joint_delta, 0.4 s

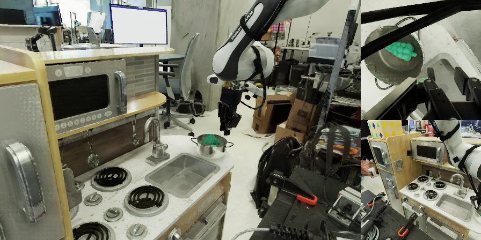R joints -28 52 0 -91 0 148 -84, 621 -335 149, 7 -4 -100, -82 56 -8, 30. Camera 233 397 496, 59 -72 -36, -76 -65 4

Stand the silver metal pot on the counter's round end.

done
